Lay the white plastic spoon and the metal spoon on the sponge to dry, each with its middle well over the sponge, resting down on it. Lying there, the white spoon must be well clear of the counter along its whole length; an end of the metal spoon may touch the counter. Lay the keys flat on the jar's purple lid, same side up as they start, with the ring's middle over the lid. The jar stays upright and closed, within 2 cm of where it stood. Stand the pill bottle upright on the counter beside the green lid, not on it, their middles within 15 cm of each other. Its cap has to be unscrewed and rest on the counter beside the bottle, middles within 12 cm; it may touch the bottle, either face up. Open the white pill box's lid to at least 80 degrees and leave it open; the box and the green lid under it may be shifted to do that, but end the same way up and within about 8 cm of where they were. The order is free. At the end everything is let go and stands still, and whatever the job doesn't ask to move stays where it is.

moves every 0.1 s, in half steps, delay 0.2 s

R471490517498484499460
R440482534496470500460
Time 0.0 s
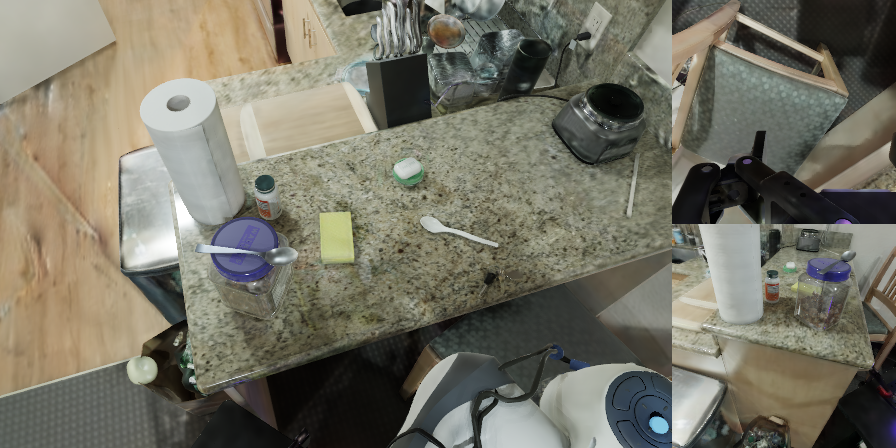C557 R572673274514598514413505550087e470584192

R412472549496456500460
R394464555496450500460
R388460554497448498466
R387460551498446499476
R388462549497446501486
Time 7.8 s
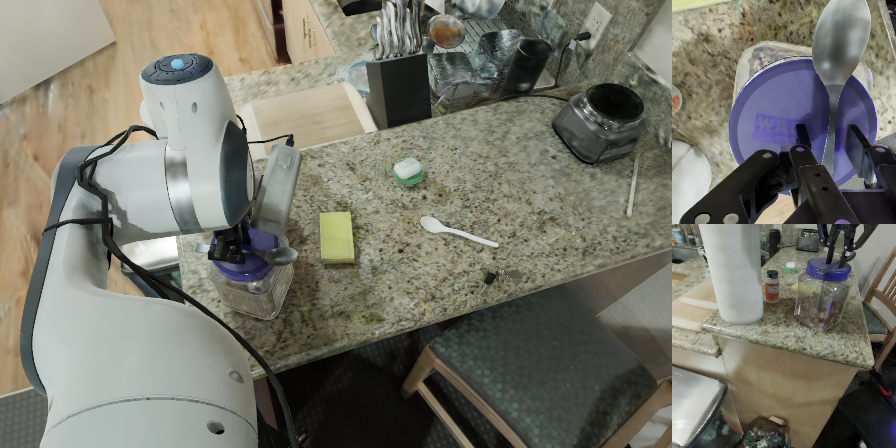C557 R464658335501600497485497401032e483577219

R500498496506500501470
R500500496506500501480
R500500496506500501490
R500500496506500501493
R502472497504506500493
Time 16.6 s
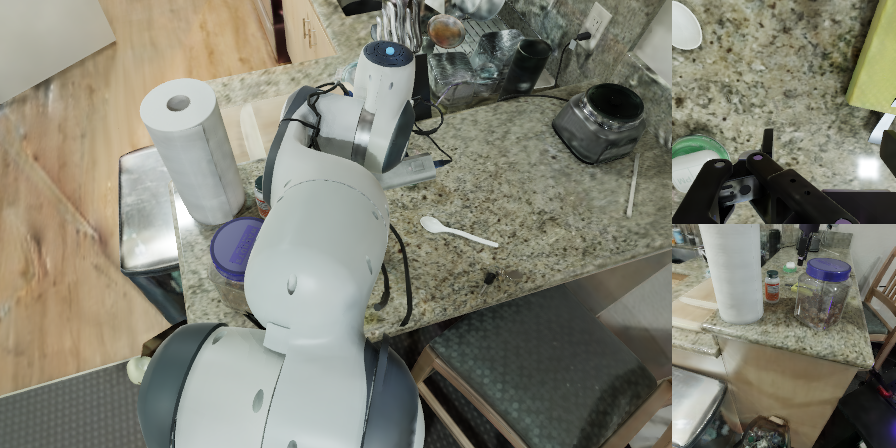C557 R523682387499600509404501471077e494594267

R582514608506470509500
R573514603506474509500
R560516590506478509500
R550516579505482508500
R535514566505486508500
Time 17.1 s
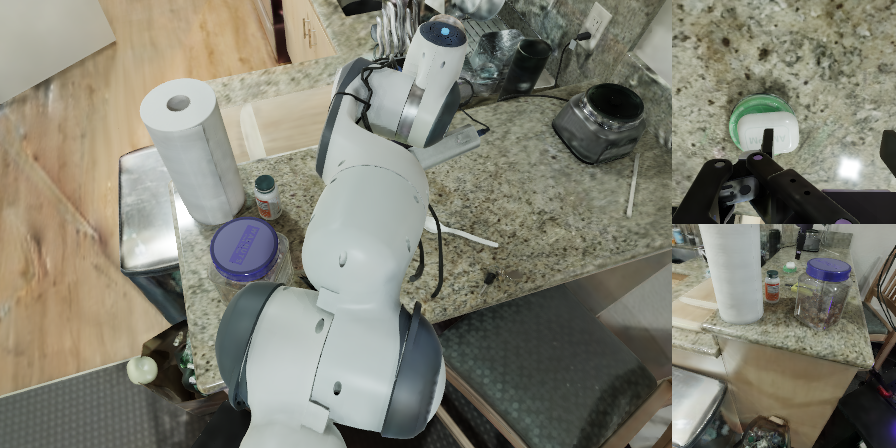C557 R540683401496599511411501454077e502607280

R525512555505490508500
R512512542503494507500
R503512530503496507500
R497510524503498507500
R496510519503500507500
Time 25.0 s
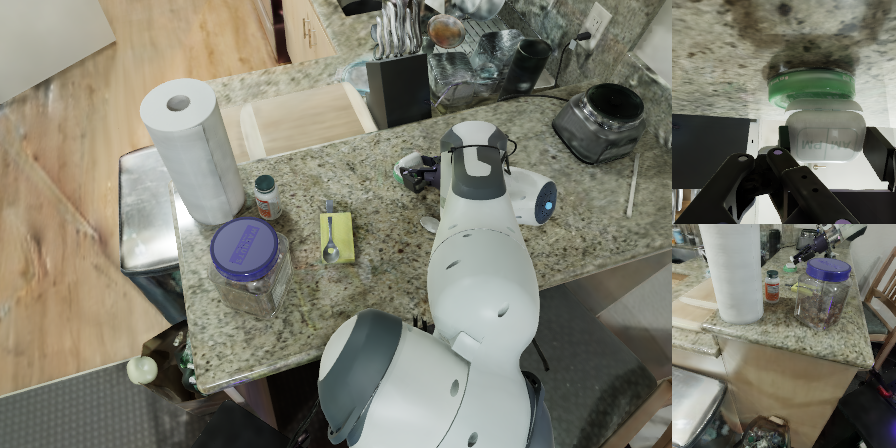C557 R546690408456557569416500446057e524606267

hold
R501500503500502500531
R501500503500502500531
R501500503500500500531
R500500500500500500524
R500504500486500492515
R499506502474500482505
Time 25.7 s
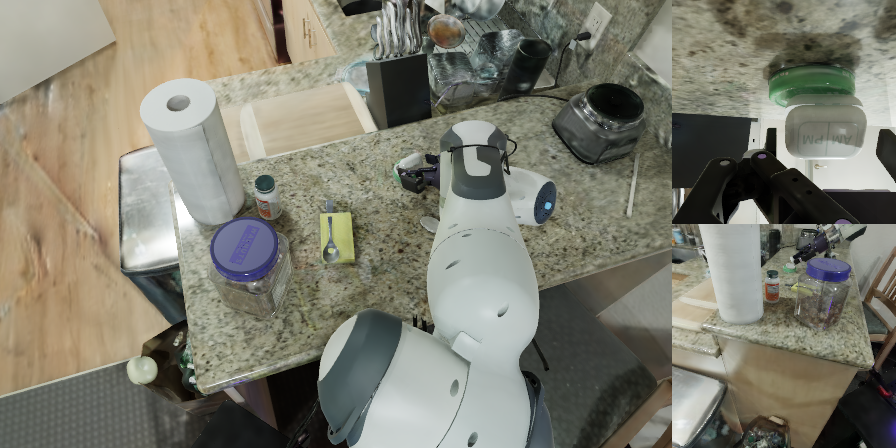C557 R546690408456557570415500447082e523606267

R501508503460500473500
R500502507455502470500
R502498508452502471500
R506502506450502470500
R511508502449502472500
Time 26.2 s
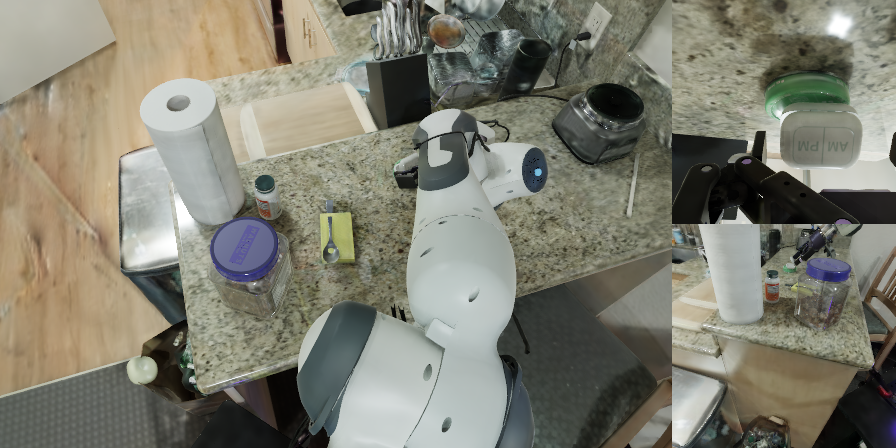C557 R544691409465575556416501446088e518605271

R516512500449504472500
R518516501449504472500
R520522505448504471500
R522524511448504471500
R524526515449504469500
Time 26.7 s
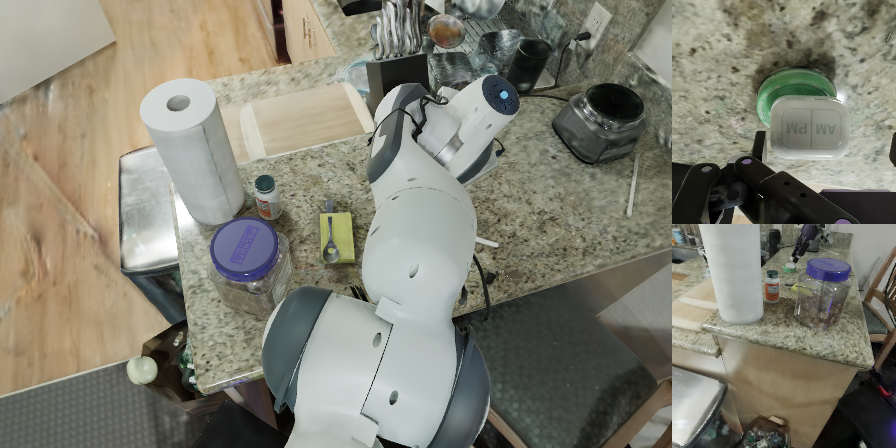C557 R542689407481594528416500445088e510609279

R527526517463506476500
R527524517478506482500
R528522512487506487500
R530518504489506491500
R527512498491506492500
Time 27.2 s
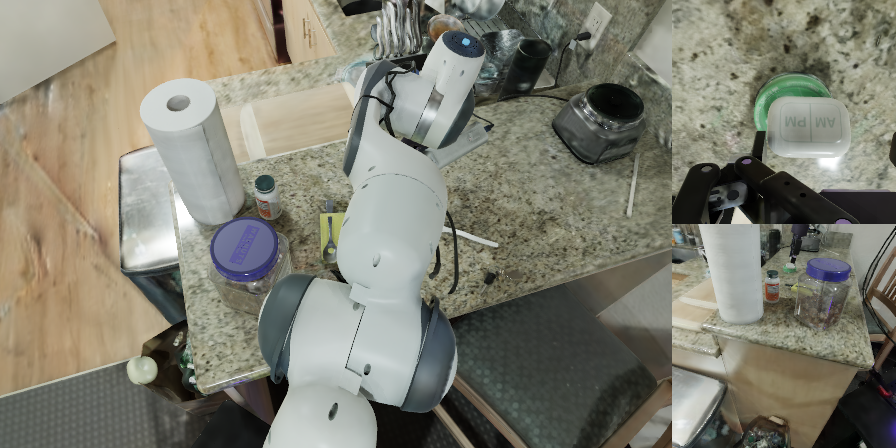C557 R542691409490599514417499445088e508618286

R523510497492506493500
R518506501494504494500
R510496506
R504490509
R502488508
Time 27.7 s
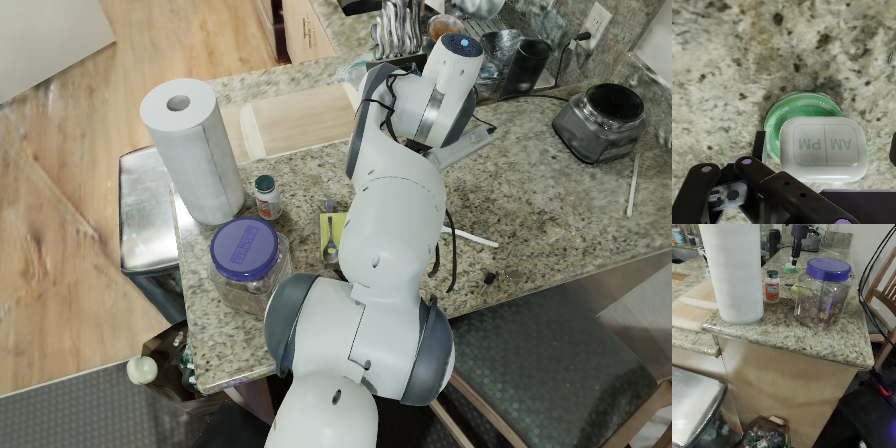C557 R545694408493599509415499447088e509623288

R501490503
R501494498
hold
R500502496
R500502496
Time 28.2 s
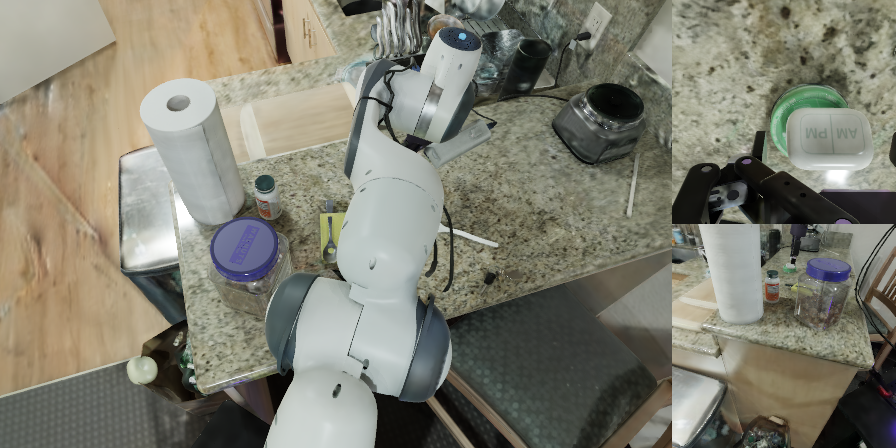C557 R546693409494599510415500447088e509624289

R499502497
R499502497
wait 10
R498498499502498501460
R498498499502498501460
R498498499502498501460
R497496501502500501460
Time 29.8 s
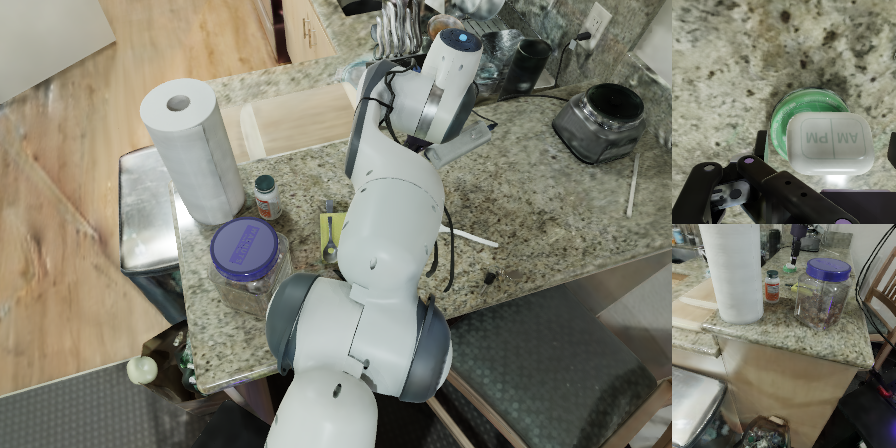C557 R546693409494599509415500447075e509624289

R497494501502500501460
R497494501502500501460
R499488502515500509460
R500484500529500518460
R502484492538500526490
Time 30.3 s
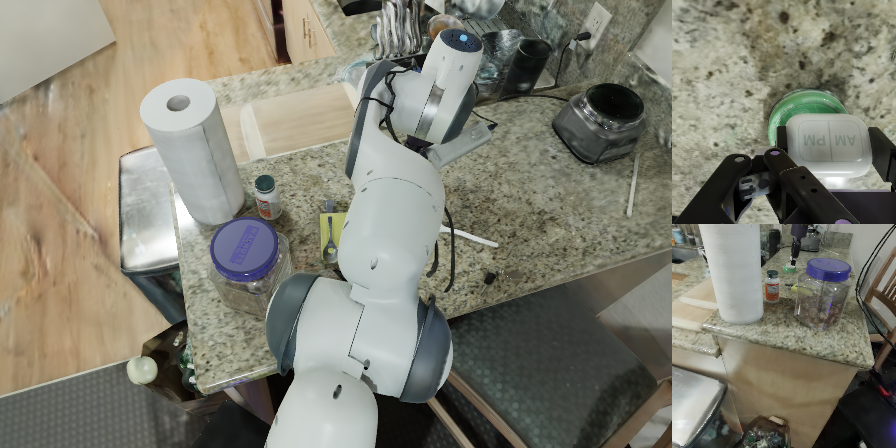C557 R546693410492599514416500447060e510621287

R504486479542500528490
R501488471542500528490
R497492470542500528490
R494494471542500528490
R494496475542500528490
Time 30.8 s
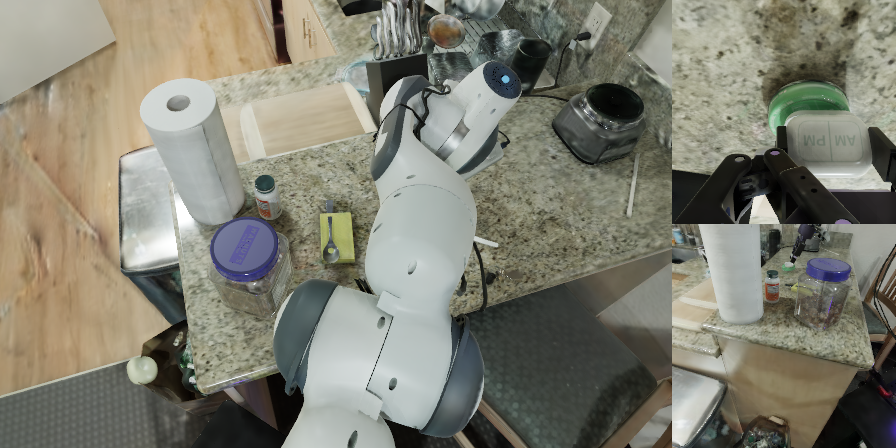C557 R547690410476589538416500446060e514611278

R499496478542502528490
R501496482543502526490
R507498485544502527490
R507498488544502527490
R509498494531502519490
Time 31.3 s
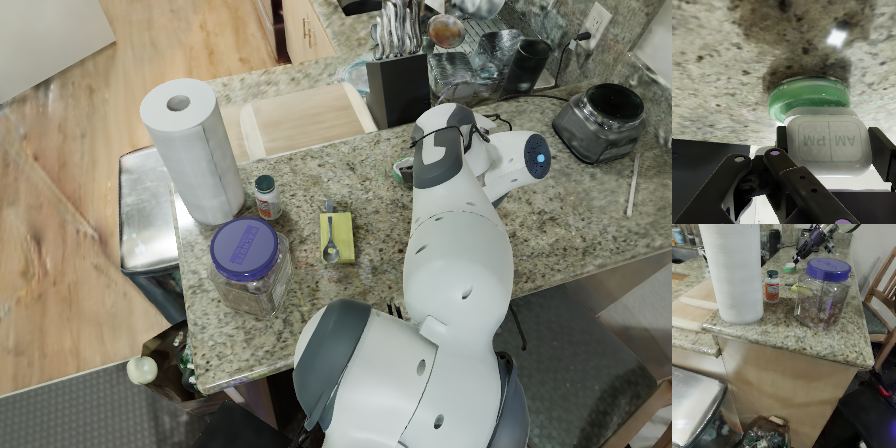C557 R546690407461569561416499446060e520605269

R511496502520502510490
R509492512510502503490
R506490518506502501490
R506492518
R510494515
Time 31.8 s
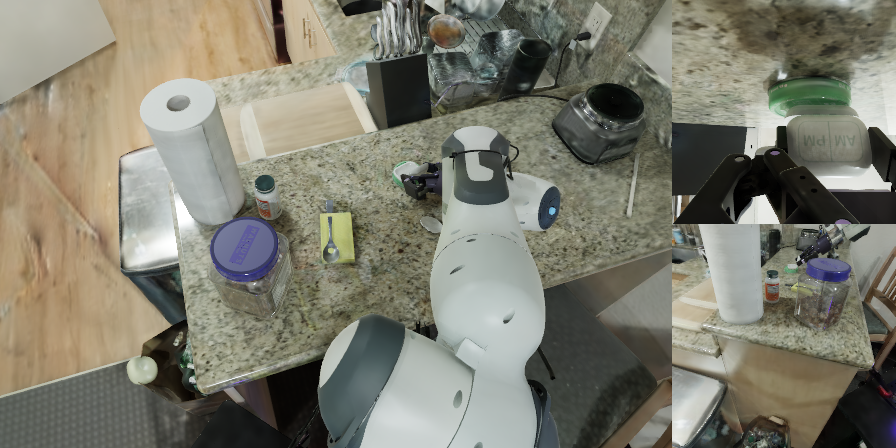C557 R546691404456558568416499446060e524604265

R511496513
R512496512
R510498511
R508498510
R506500509
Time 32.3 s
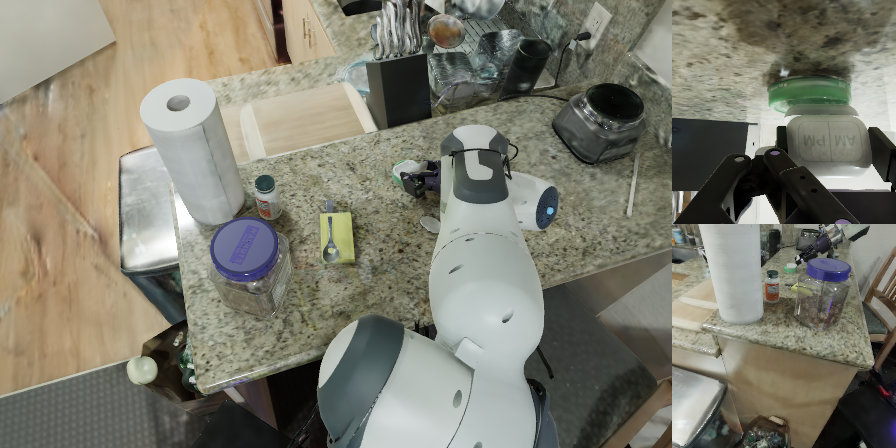C557 R546690405457558569415500447060e524604265

R505502508
R502504504
hold
hold
hold
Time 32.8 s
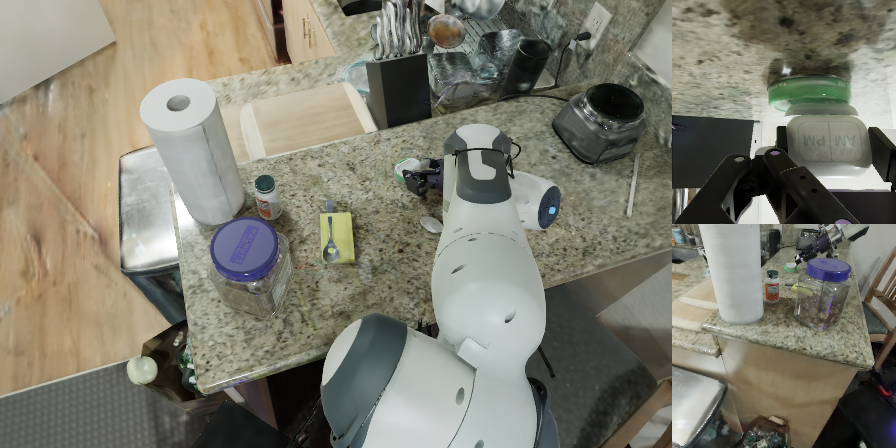C557 R548690406457557570415500448060e525605266

R497498498
R497498498
R497498498
hold
hold
hold
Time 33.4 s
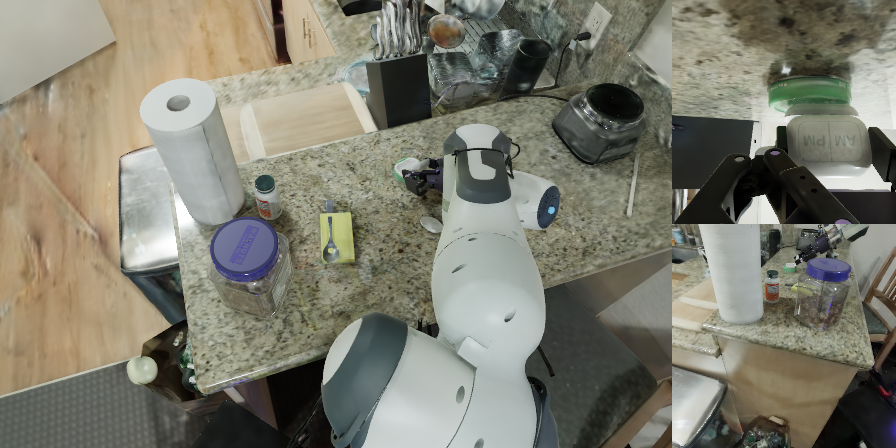C557 R547690407457557570415500447060e525606266

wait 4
R499498497500498500516
R499498497500498500516
R499498497500500500516
R499498497500500500511
R506476487
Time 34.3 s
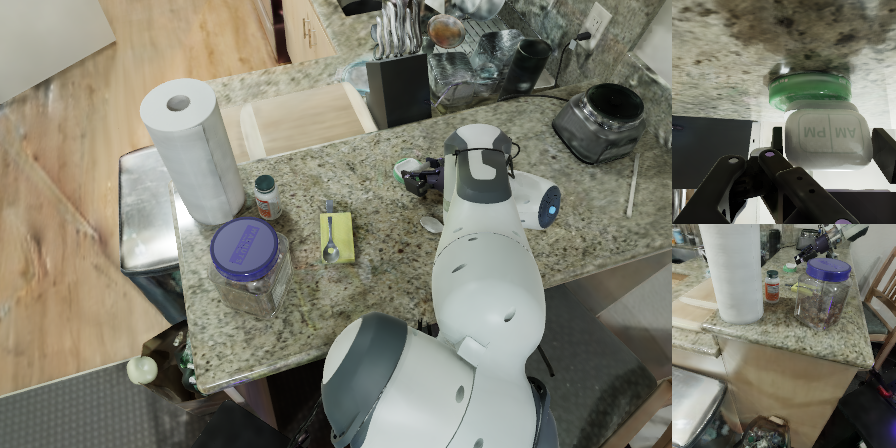C557 R547690407456557570415500447075e525605265

R513452475
R518448466490492489500
R520452459482486480500
R520468456473480472500
R518482459470478468500
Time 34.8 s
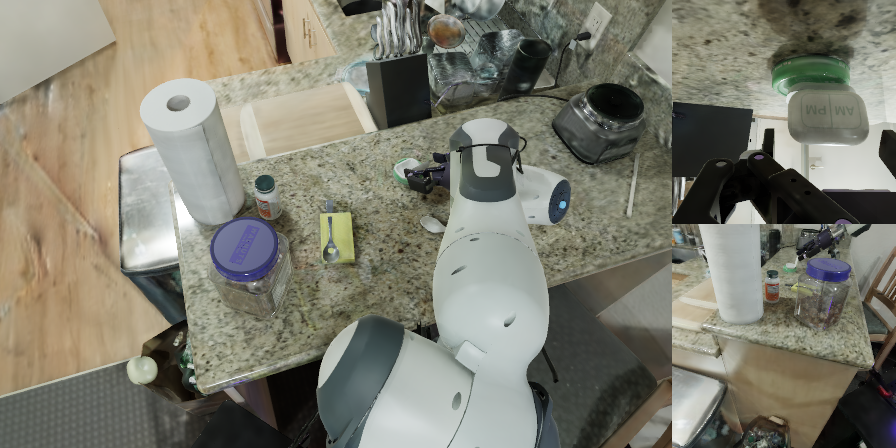C557 R550684403456560567418503443076e523603264

R519496458469478467500
R524506453469478467500
R529514448469476467500
R533518445470476468500
R534520444471476466500
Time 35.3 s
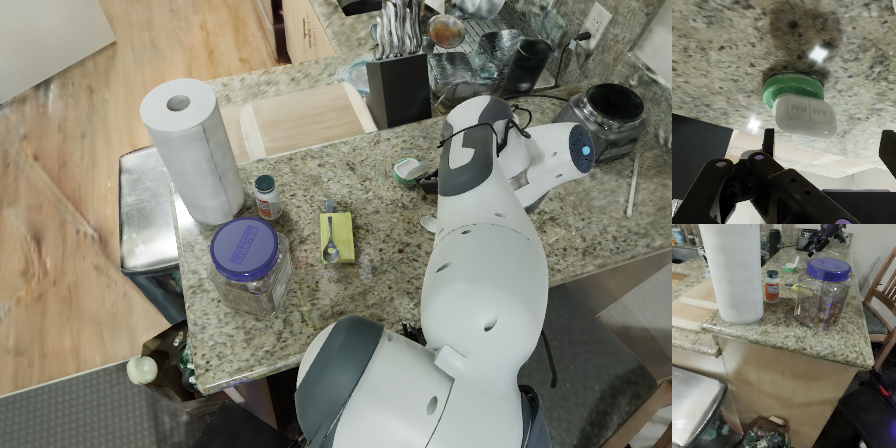C557 R553681394462580547430508429076e519600263

R534522444471478466500
R531522444470478465500
R530522443470476465500
R530520446470476465500
R530520446472476465500
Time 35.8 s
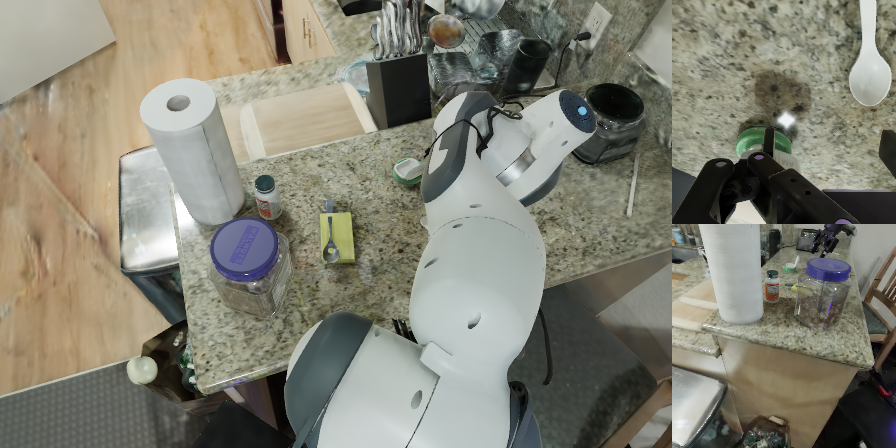C557 R560684382475594525445507417076e517599264

R529520452475478468500
R525518454475478471500
R519518460480482476500
R516516465485484479500
R511512474489486484500
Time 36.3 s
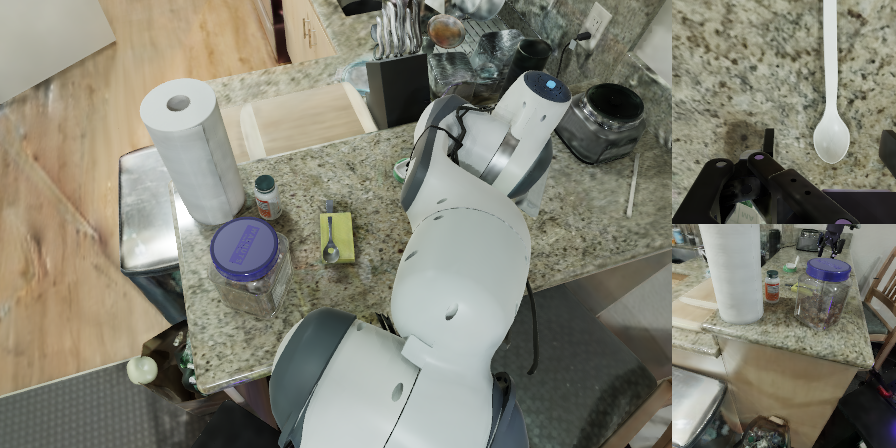C557 R565687373492600506458502409076e514598265

R506512478491488488500
R500510484494492491500
R498510487496494495500
R495508490
R495508492
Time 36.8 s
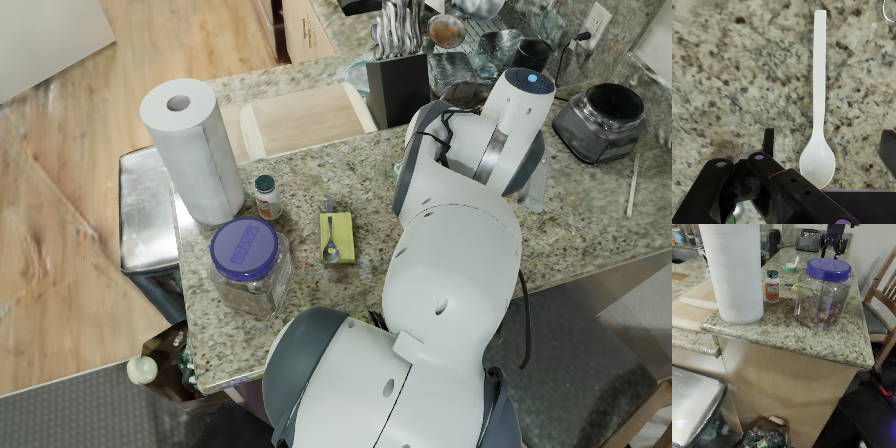C557 R568688370499600500463500407076e513598265

R495508492
R494508494
R493506496
R494504499
hold
hold
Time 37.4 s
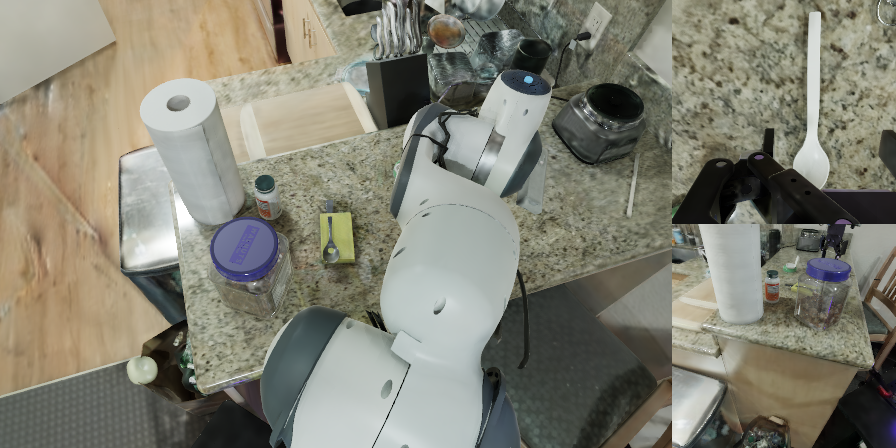C557 R567689369500600499464499407076e513598265

R501500505
R503502507
R501502505
R502502504
hold
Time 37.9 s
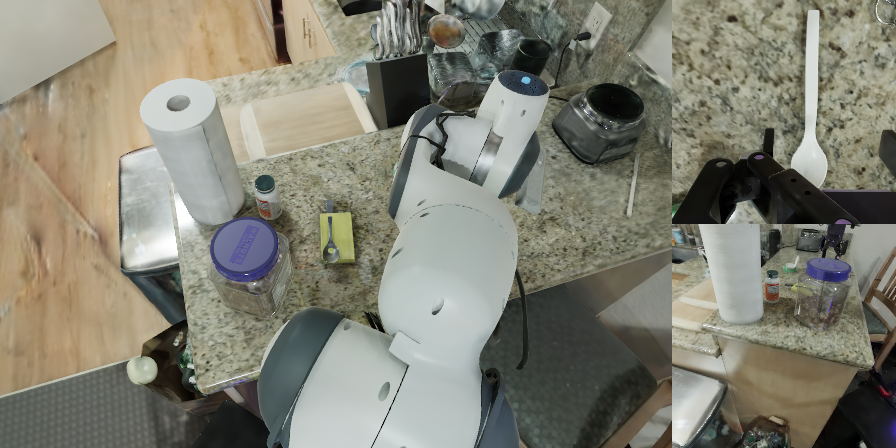C557 R567689369500600499465500406076e512597265

hold
hold
R502518504500500500460
R503534507500498500460
R503534507500498500460
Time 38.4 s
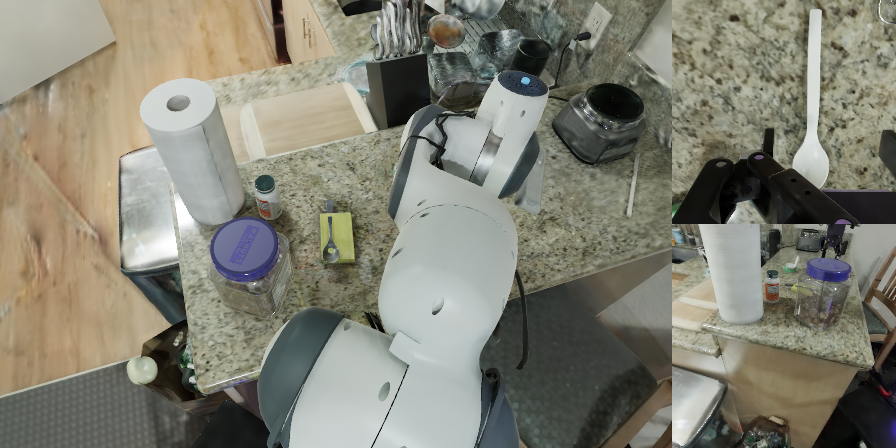C557 R567689369500600500465500406074e512597265

R502542508499496502468
R504542509499496502478
R505536510499498502487
R506534509
R506530509
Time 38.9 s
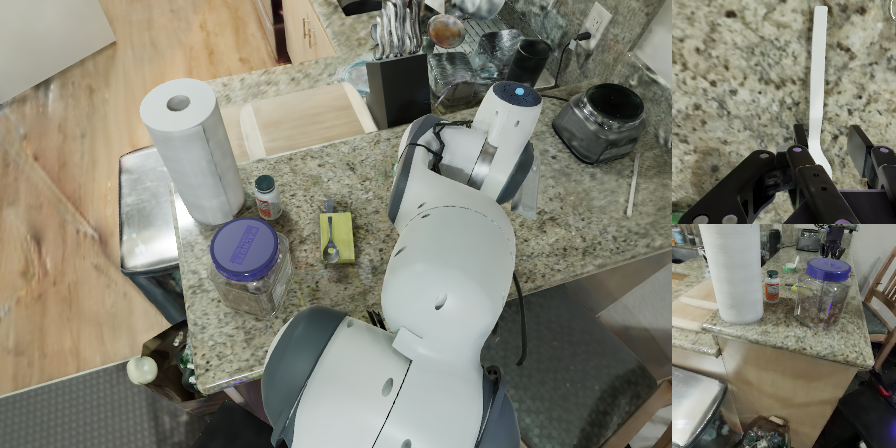C557 R567695369500600499467499406032e513598266

R505526508
R505526508
R503526507
R503526507
R504522505
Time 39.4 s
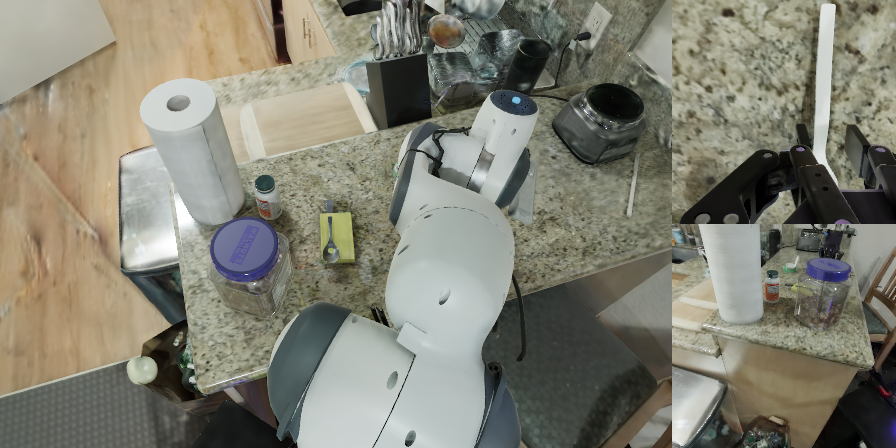C557 R567699369500600499467499406032e514599267

R504518505
R504512505
R503510507
R503508507
R503508507
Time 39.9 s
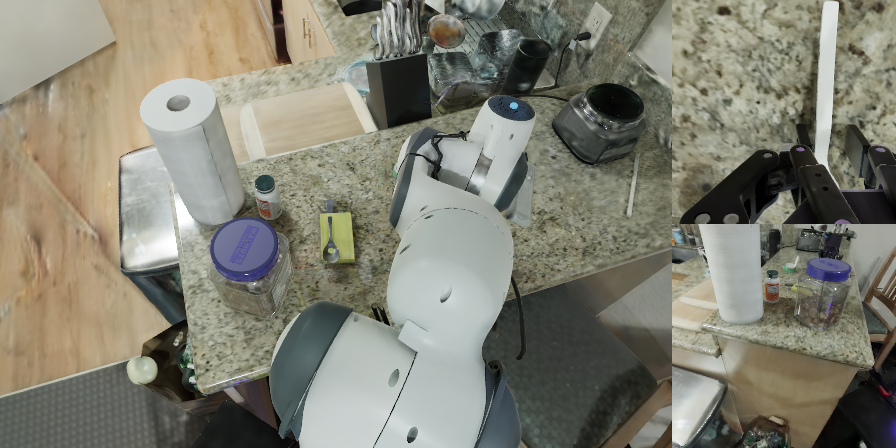C557 R567701369500600499467499406032e514600267

R503508507
R503506507
R504502505
R504500505
R504500505
R504500505
R504500505
R502500504
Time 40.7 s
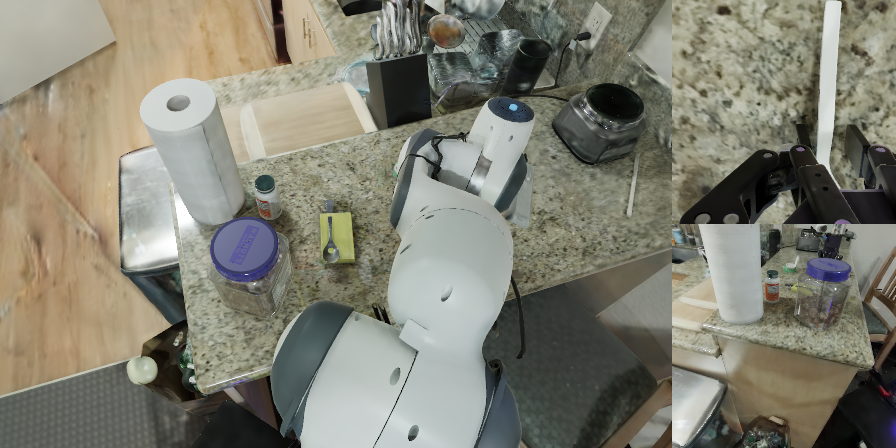C557 R567701370500600499467499406032e514600268

hold
hold
hold
hold
hold
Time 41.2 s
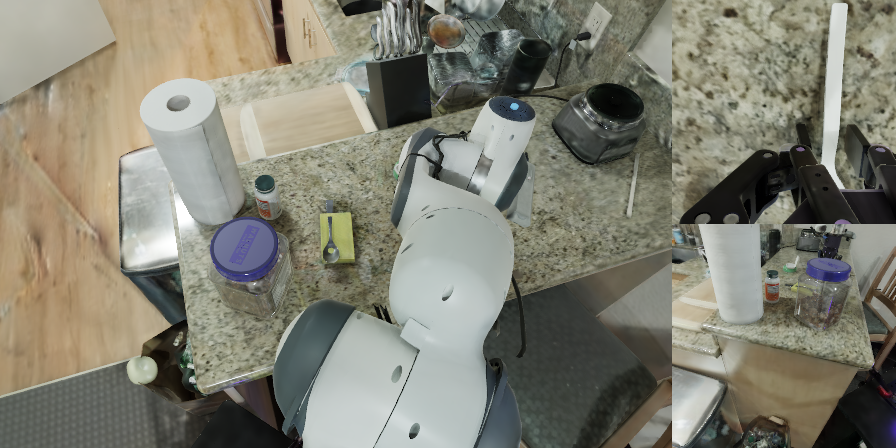C557 R568701370500600500467500406032e515601268

R499500497500500500468
R499498497500500500468
R498498496500500500471
R498500496500500500481
R498500496500500500490
R498498496500500500491
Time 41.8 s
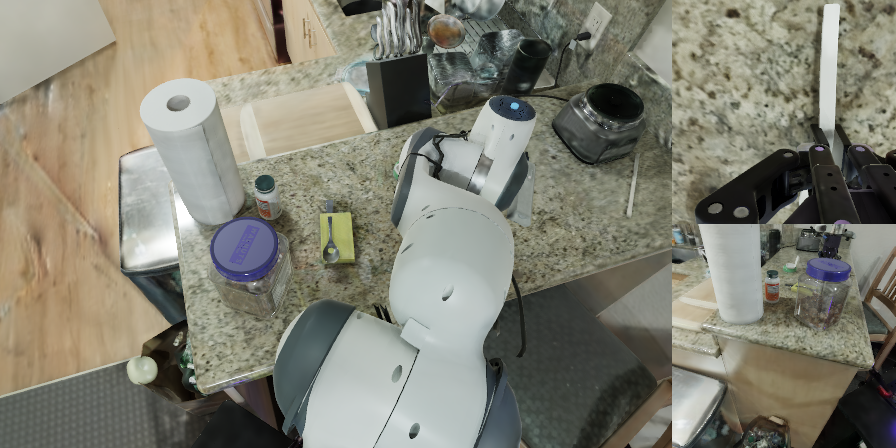C557 R568701371500600500467500406009e515601268

R498468496500506500491
R498438496500512500491
R489414495500528500491
R478398494500540500491
R451406492500548500491
R424420491501552503491
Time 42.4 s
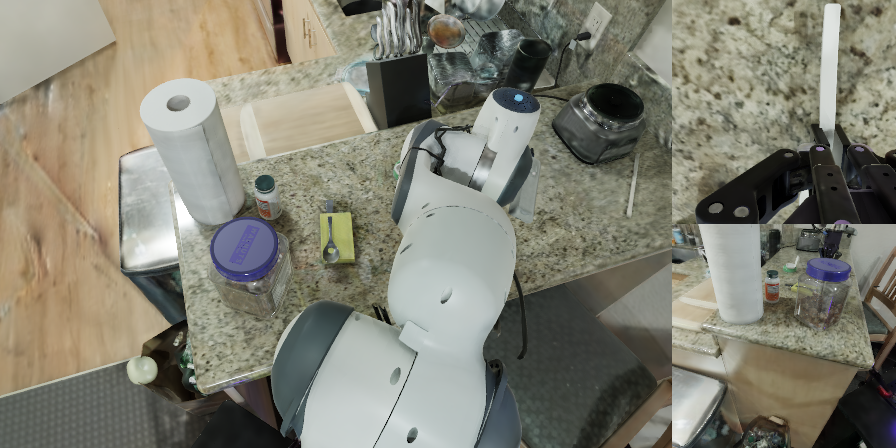C557 R568694371501600500458500409009e513599267

R431446491501540503491
R418464485501538503491
R412476479501540503491
R417480475501538503491
R408480475501540503491
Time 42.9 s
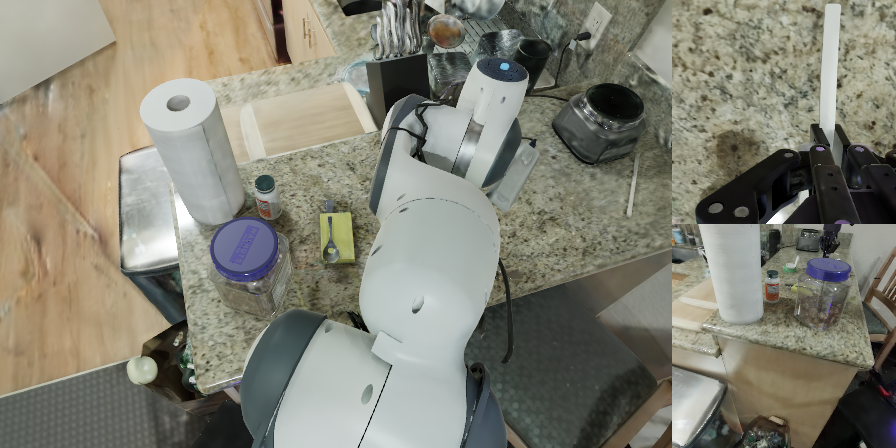C557 R557685372501600500437500422009e508595264

R403480474502542501491
R414482476503538502491
R409482477503540502491
R406484478504544500491
R416486480504540500491
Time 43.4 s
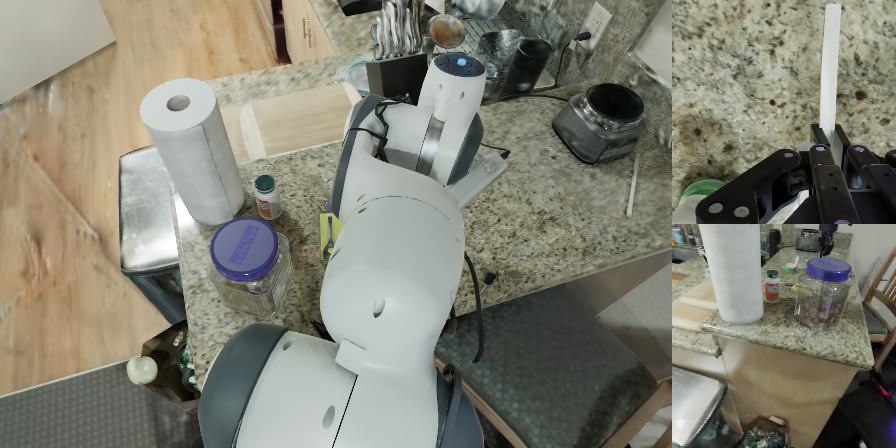C557 R541683370501600498422499438009e502591261

R411486481506540501491
R406486481506542501491
R417486483506538501491
R411492481506540501491
R406496481506544501491
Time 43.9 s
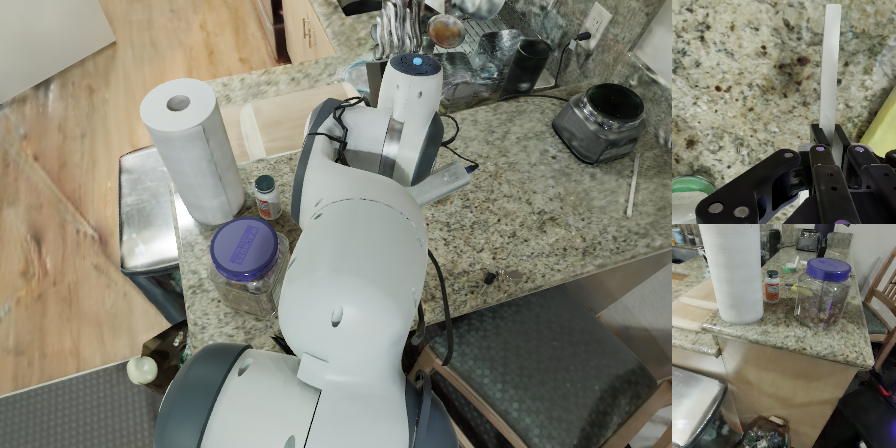C557 R526682369501600497409499458009e496588257

R417498483506540501491
R423510481506544501491
R429522483506548501491
R449518483506538501491
R467528485503528502491
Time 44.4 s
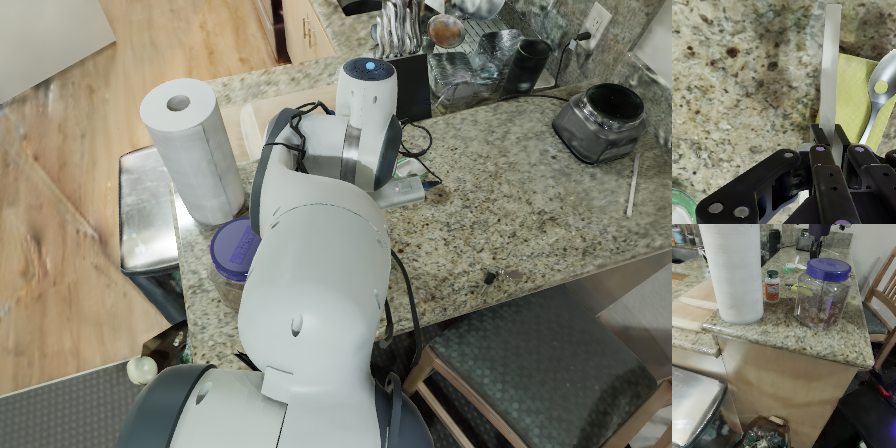C557 R512684368501600498402500480009e492586255

R482532487503520502491
R492534490506518501491
R492534493506516501491
R493532496503512502491
R495526497503508502491
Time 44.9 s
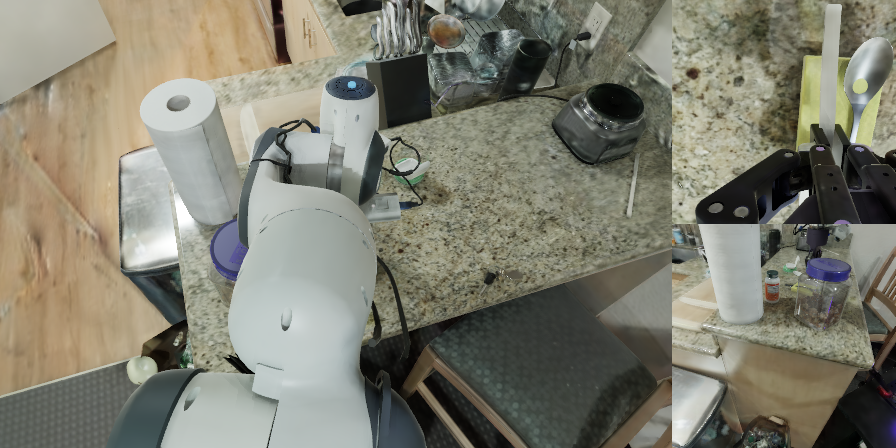C557 R508691366501600498400501492009e491586254

R496522500503506502491
R495518501504506500491
R497516501504506500491
R497518501504506500491
R497518501504506500491
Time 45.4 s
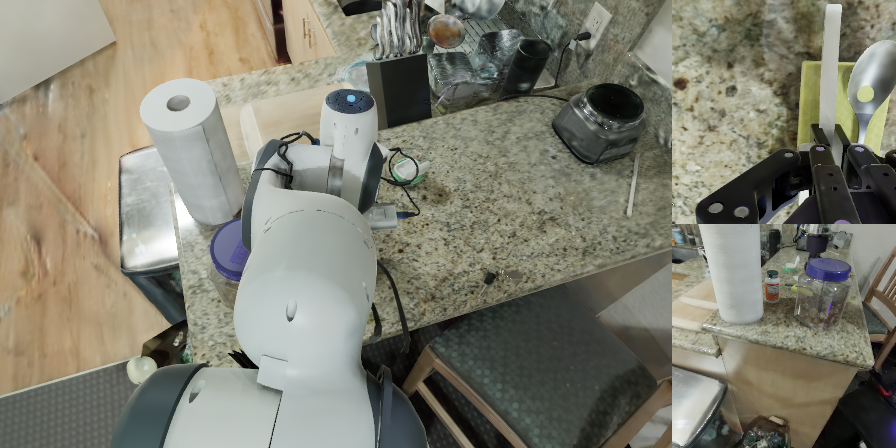C557 R508695366501600498400500493009e492586255

R497512501504506500491
R497508501503506502491
R497502501504506500491
R497500501504506500491
R497500501504506500491
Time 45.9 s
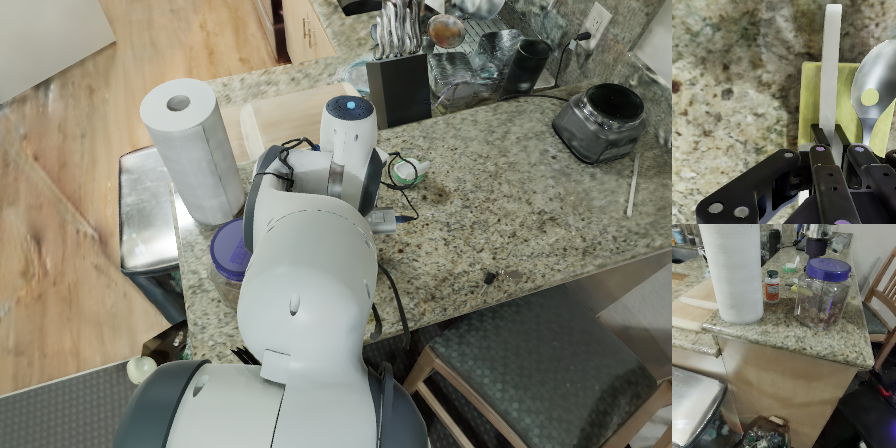C557 R508697366500600498400500493009e492586256

hold
R497500498
R498498496
R498496496
R499494495
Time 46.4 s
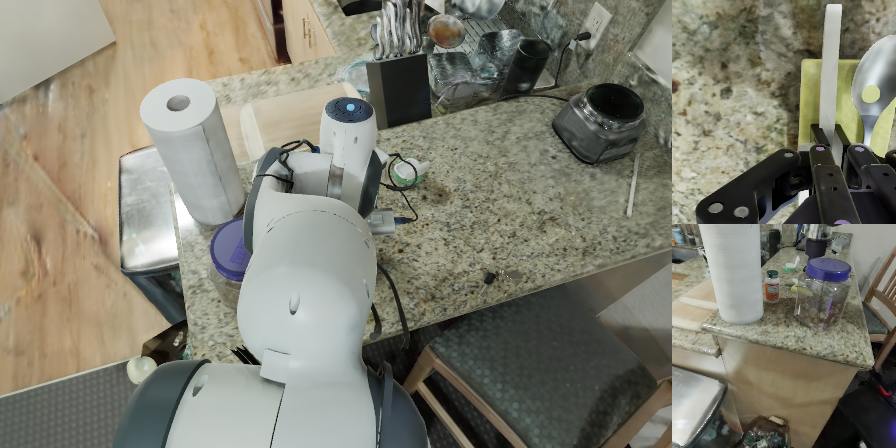C557 R508698366500600500400500496009e492586256

R499494495
R499496495
R499498497
R499498497
hold
